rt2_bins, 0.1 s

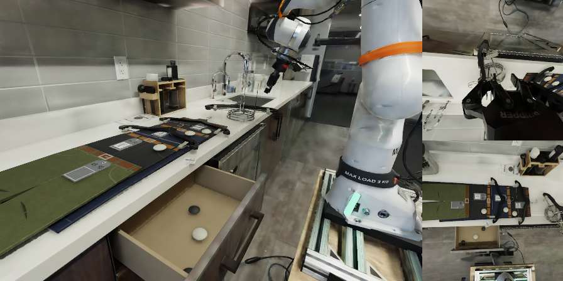R 439 -443 373, 33 5 -94, -13 99 1, 46. Camera 80 649 523, 50 -78 -37, -83 -55 3

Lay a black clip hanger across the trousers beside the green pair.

0 131 121 128 129 127 128 122
